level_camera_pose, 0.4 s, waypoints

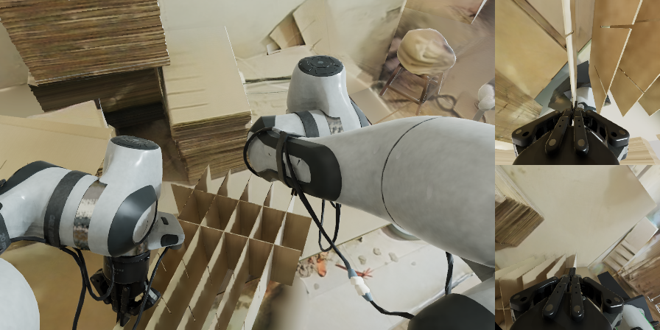R 108 733 472, 0 100 0, 93 0 -37, 3. L -227 733 195, -18 87 -46, 93 0 -37, 3. Camera 929, 0 80 59, 100 0 0
R527683368500600500593500463003 L443683299482587454593500463003

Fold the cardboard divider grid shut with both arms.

R535684374500600500590500456000 L443684299478587455590500456000
